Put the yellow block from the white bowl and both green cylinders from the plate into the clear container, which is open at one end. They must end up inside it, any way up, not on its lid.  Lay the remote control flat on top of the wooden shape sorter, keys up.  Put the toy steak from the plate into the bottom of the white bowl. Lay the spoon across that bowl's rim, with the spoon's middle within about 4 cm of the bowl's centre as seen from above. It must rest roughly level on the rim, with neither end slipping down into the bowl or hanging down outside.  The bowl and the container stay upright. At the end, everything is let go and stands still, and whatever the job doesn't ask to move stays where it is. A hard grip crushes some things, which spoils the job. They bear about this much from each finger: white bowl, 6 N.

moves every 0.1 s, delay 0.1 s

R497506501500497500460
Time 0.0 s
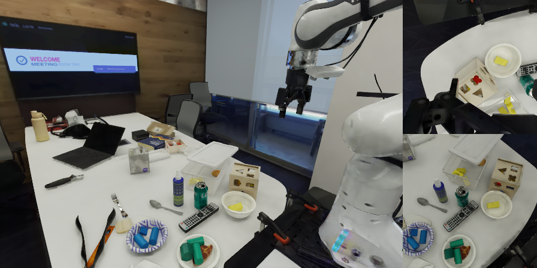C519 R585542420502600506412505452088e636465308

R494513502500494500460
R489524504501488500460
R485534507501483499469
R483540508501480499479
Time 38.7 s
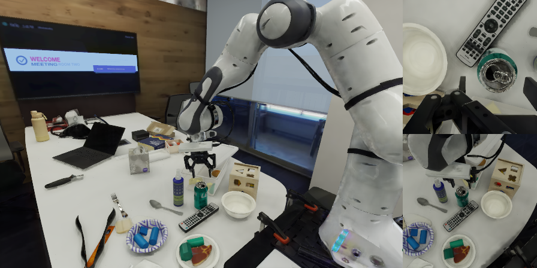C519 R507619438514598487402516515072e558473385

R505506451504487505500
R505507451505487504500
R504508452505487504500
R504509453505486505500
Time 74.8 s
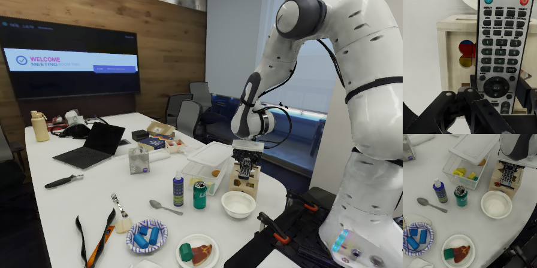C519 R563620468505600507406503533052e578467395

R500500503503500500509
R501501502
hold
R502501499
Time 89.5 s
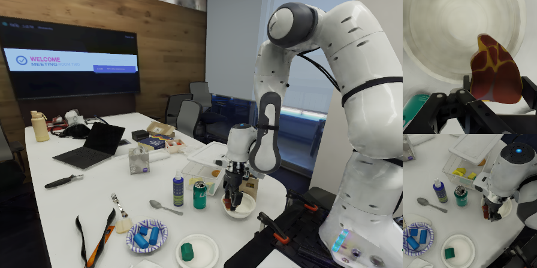C519 R538638421495600500524501403063e573473400

R512497521500499502490
R508498516
R506499511
R506501509
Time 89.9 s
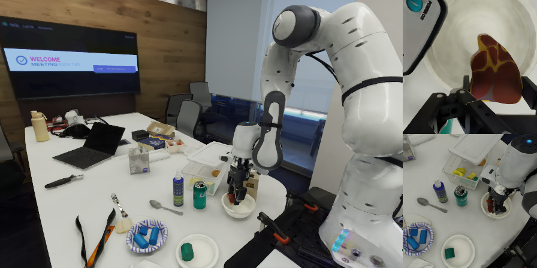C519 R542637428493600501523503403063e579473404

R506502508
R505503508499499501490
R505503508
R506503508
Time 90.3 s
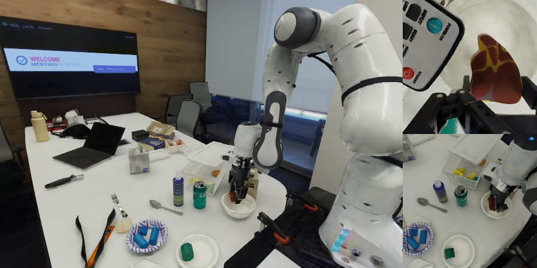C519 R543638430492600501523503403063e581474405

R505503507
R503502505
R501501502
hold
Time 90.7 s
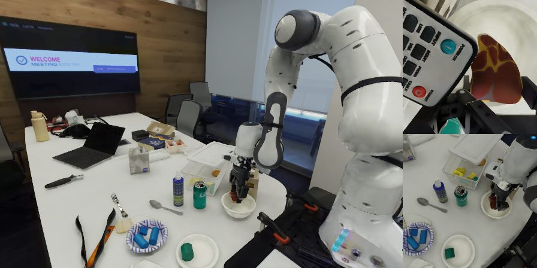C519 R545639432492600501523503403063e583475407

hold
hold
hold
R502499501
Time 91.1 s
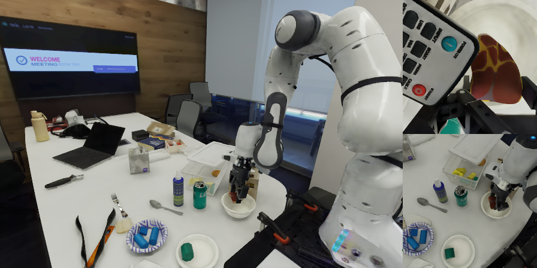C519 R544639432492600500524502403063e583475408

hold
hold
hold
hold
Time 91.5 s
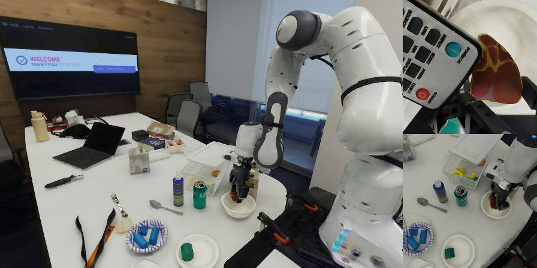C519 R545639432491600500524502403063e584475408

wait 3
R501514500500500498490
R501529500500500495490
R501530500500500495490
R498535500500501496490
R496535501
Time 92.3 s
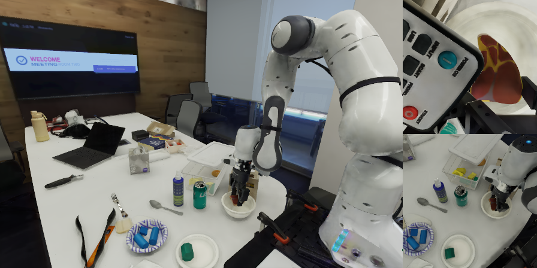C519 R546645431496600499527500404063e579479409

R497532503
R496529504501503501490
R496520504502503502490
R496513504502503502490
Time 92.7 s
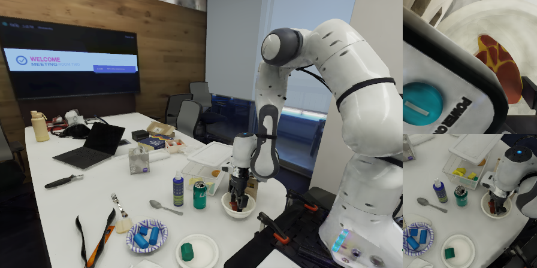C519 R546652431498600498527499404063e575485411

R496507504502504502514
R495503503502504502511
R495502503502504502511
R496502503501504502500
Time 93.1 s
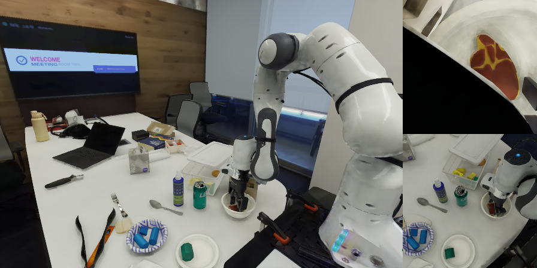C519 R546654432497600499527500404072e573487412

R497502501501503501500
R498502500
hold
hold
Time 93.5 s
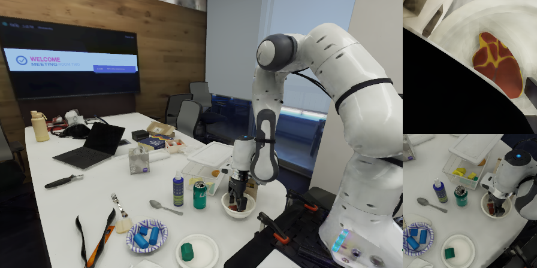C519 R545654432496600500525501403074e572488412

hold
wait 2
R501490501
R500480500
R500461500
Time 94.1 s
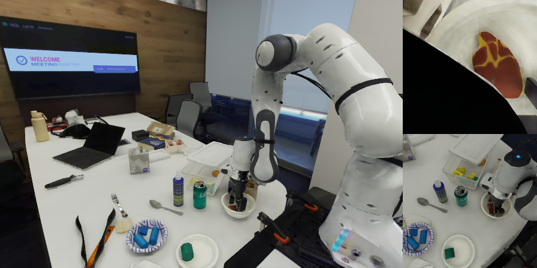C519 R545654432496600500524501403074e572487411

R501442499
R497428497499502498500
R494419497498502497500
R483420498498505495478
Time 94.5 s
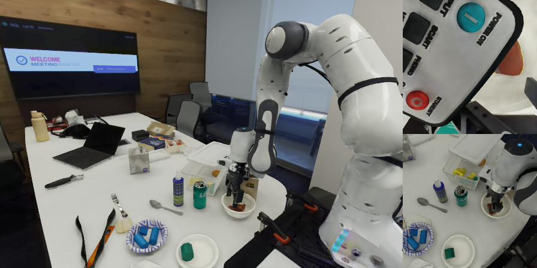C519 R540643434494600501521502402074e578479409

R474425497498506494478
R471439496498506494481
R470452496498505494491
R471464499499506494500
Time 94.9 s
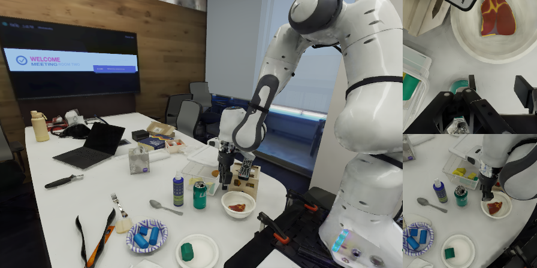C519 R527622434496600500512500401052e586466399

R470471503499507494500
R468475504499507494500
R465476504498507494500
R462477504498507494500
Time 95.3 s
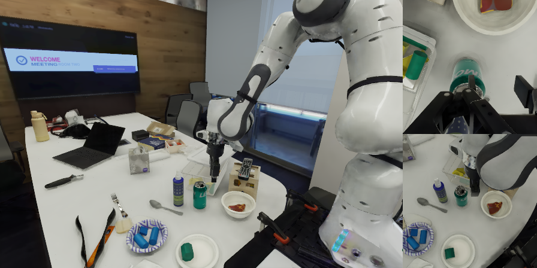C519 R516614435498600499505499400052e584464395

R460479505498508494500
R458483505498508494500
R457487505498508495500
R457490505498508495500
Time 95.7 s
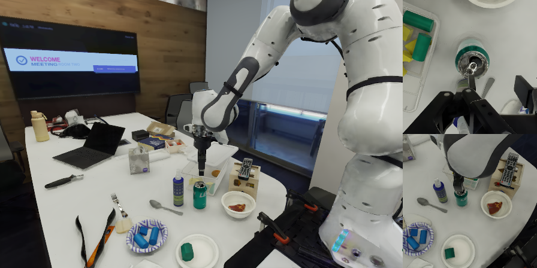C519 R503608437501600499497499400052e579466394

R456493506498508495500
R456494508498508494500
R456495509498508494500
R455497510498508494500
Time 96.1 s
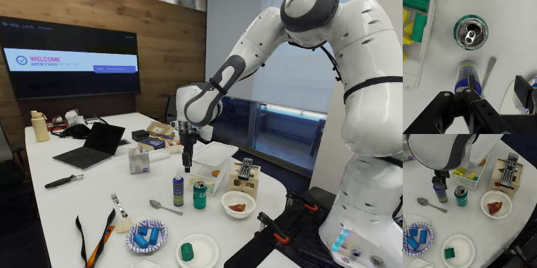C519 R490606437503600499490499401052e573469396

R455499510498508494500
R455501510498508494500
R455504510498508494500
R454506511498509494500
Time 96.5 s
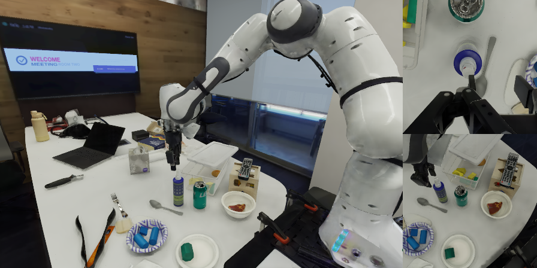C519 R476605438506600498482499402052e565477397

R454508511499509495500
R455512512499508495500
R456515511499507495500
R459522511499506495500
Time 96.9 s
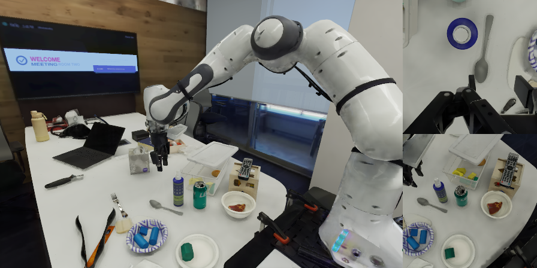C519 R462607439508600497474499403052e556488398

R461528511499505495500
R469535510499504496500
R476540510499503497500
R488544509499503497500
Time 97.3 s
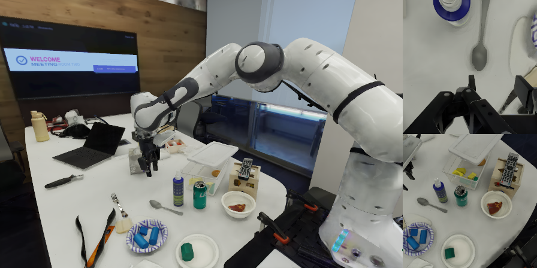C519 R451616440510599497471500404052e547502398

R496543508499502497500
R502538508499502498500
R503527507
R502520508
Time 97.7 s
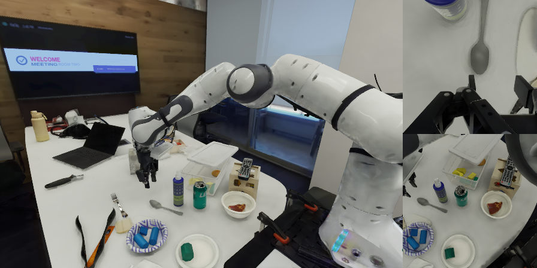C519 R450631440512599495469499405052e543515398

R501515508
R500512507
R500511507
R500508507
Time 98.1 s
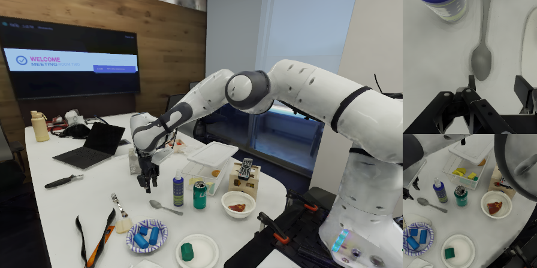C519 R450635440512599494468498405052e542519398

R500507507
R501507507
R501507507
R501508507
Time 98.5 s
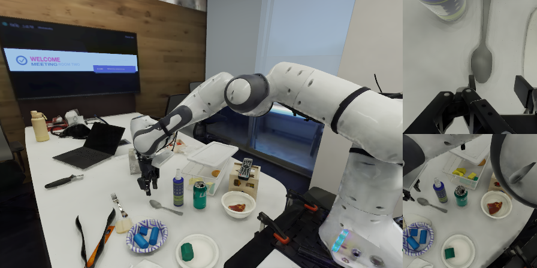C519 R450639439512599494468498405052e542521398

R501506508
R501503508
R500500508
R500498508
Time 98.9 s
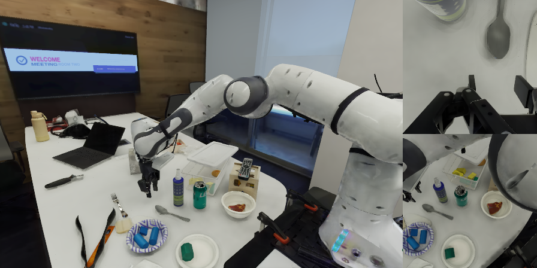C519 R450641439512599494468498405052e542523398

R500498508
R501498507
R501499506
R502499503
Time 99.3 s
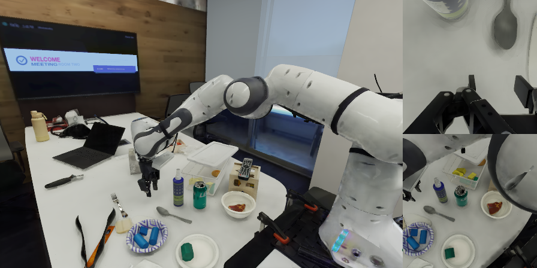C519 R450640441511599495468499405052e542523398

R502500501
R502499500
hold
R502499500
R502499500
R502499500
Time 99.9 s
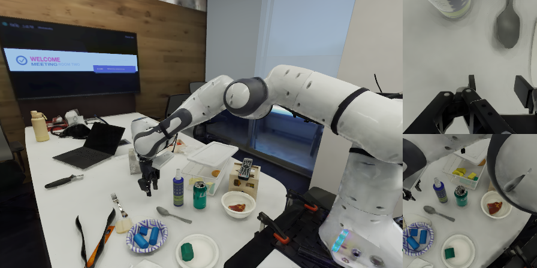C519 R450640441511599496468499405052e542523398

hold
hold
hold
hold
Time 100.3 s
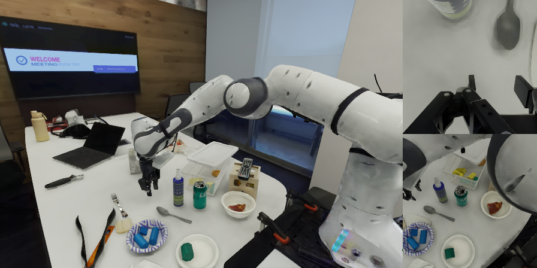C519 R450640441512599495468499405052e542522398

R505498494501500501500
R510497489502501502500
R520496478504502504500
R530495470506504506500
R535492469506504506500
R541494469505504505500
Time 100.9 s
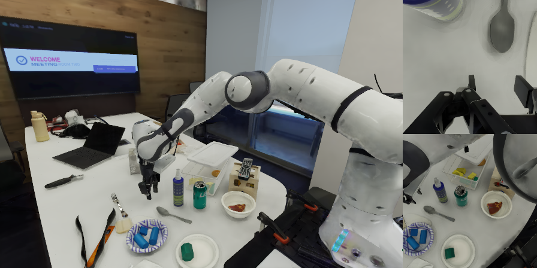C519 R451642437507600498468500405052e542517398

R542498470505505505500
R537506476504504504500
R531513481503503504500
R522518487502503503500
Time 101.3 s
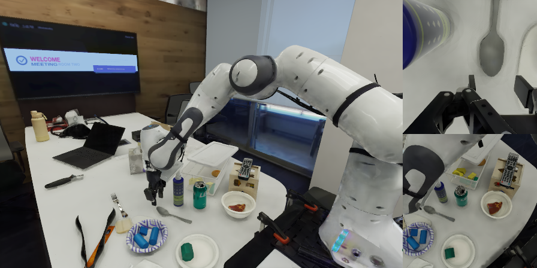C519 R459645431503600501466502406052e544508397

R515522492502502502500
R509522494502502502500
R504523495502502502500
R501522496502502502500
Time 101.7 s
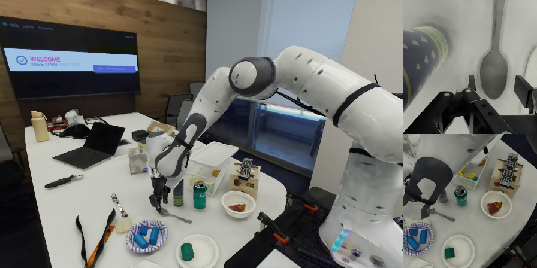C519 R463652429504600502465503406052e544509398

R499520497502502503500
R496513499502502503500
R496507500502502503500
R495503500502502503500
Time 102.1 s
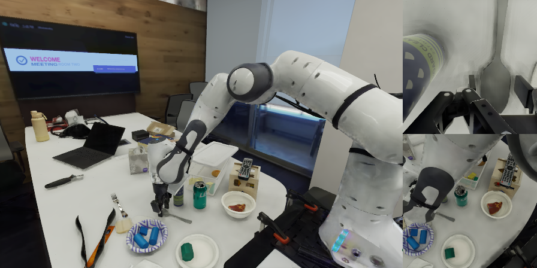C519 R465657428504600501465503406052e543512398

R496500500502502503500
R496500499502501503500
R497501499502501503500
R498501498
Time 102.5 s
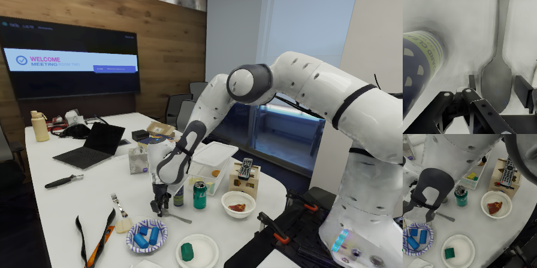C519 R463657429502600503465503407052e543513398

R501501497
R502500497500501500460
R503499497500501500460
R502498498500500500460
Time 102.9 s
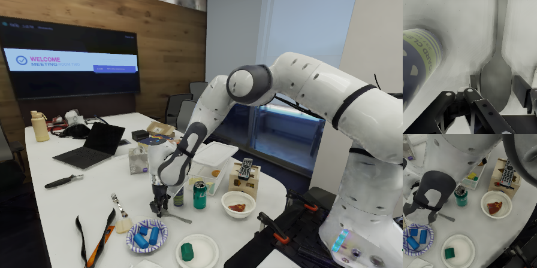C519 R463658429501600503463503407039e543513398

R503495498500500500461
R504496498500500499464
R504496498500500499464
R504496498500500499464
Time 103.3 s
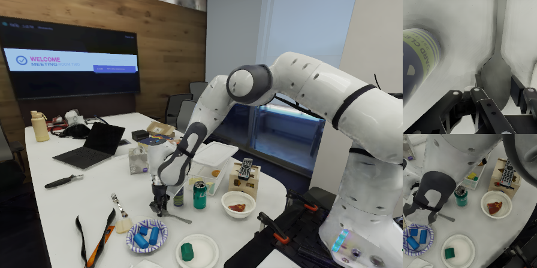C519 R463658429501600503463503407037e543513398

R504496498
R504496498
R503496499
R502496500
R501489500
R500483500
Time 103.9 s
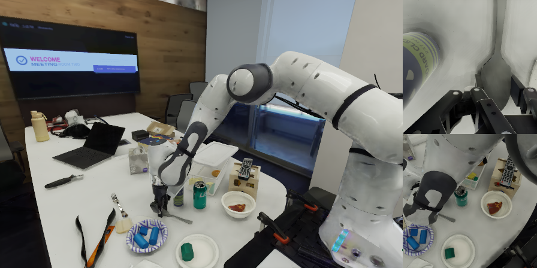C519 R463657428501600503463503407037e543512398

R500472498
R500464496
R501465495
R502469494
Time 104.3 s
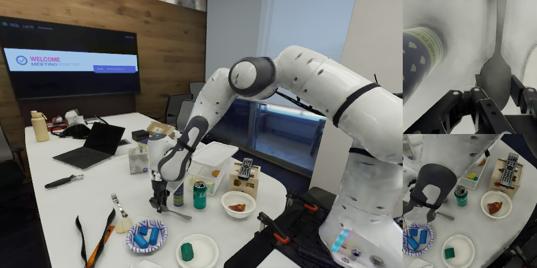C519 R462649428500600505464504407037e544506397

R503480494
R504489494498500498490
R503496495497500498490
R503499495497501498490
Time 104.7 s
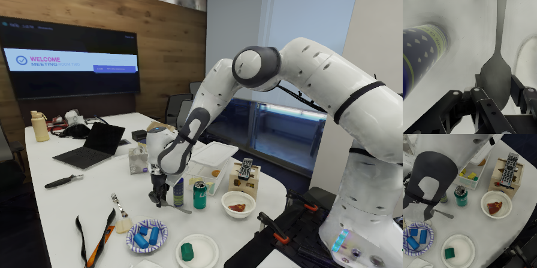C519 R463644428500600505464505407037e545501396

R501500496497501499490
R501499497
R500499498
hold
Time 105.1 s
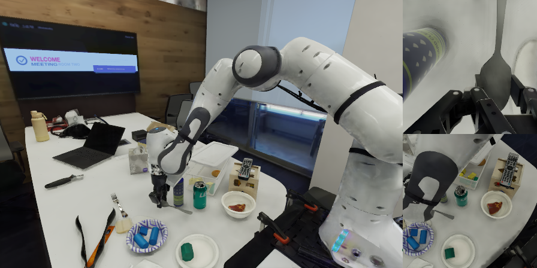C519 R463645427501600505464505407037e546501396

hold
R498499500
R498500500
R498500500
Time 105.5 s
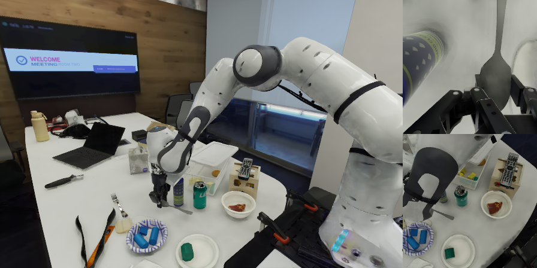C519 R464644427501600503462503407037e546501397

R498501501
R499501501
R499501502
R499501502
